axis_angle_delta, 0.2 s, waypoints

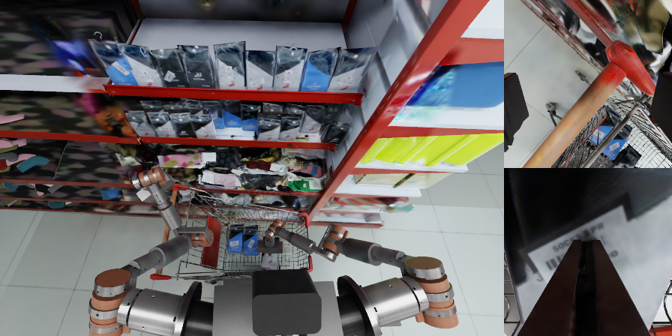R 229 -61 88, -16 -6 -98, -10 -99 8, 0. L 472 457 530, 30 3 -95, 60 -78 17, 72. Camera 25 55 1538, 48 -2 -88, -4 -100 0

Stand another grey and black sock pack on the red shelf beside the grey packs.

right position: -2.0 -0.1 0.0; rotation: -0.87 0.27 0.42 1.5
left position: 0.0 0.1 0.0; rotation: 0.92 0.37 0.14 0.1
